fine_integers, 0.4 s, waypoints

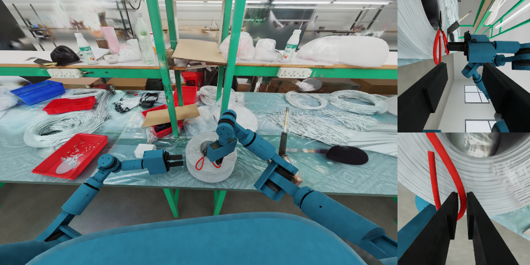R 466 -158 164, 2 2 -100, 42 -91 -1, 10. L 452 40 222, 2 -100 0, 0 0 100, 43. Base. Head -6 43. Camera 59 -8 766, 73 -8 -68, -10 -99 0
46595,-15846,16360,-30524,-6636,-339,993,45192,4021,22154,15746,124,176,4292,0,0,0,-971,7487

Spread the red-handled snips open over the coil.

46626,-15769,15854,-30527,-6631,-343,0,45217,4509,22285,15745,121,182,4280,-4,0,0,-956,7477
